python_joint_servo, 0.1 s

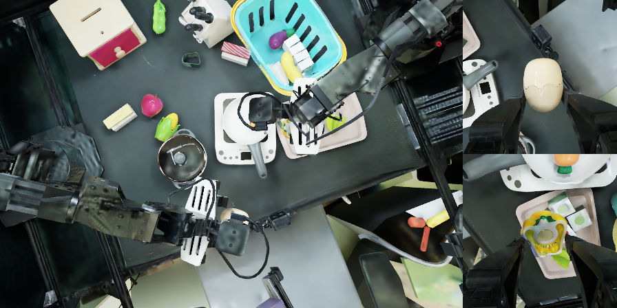R joints 16 5 15 3 64 40, -124 -107 133, -7 8 -99, 92 -39 -9, 43. L joints -37 -3 22 7 38 -8, -247 106 187, -27 -48 -83, -84 53 -3, 38. Camera -175 61 859, 7 -1 -100, -36 -93 -1
right.servo_j([0.285, 0.081, 0.258, 0.050, 1.123, 0.690])
right.gripper.move(0.043)
left.servo_j([-0.646, -0.059, 0.377, 0.118, 0.665, -0.146])
left.gripper.move(0.038)

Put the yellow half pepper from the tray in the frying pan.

right.servo_j([0.179, 0.237, 0.036, -0.007, 1.230, 0.728])
right.gripper.move(0.040)
left.gripper.move(0.000)
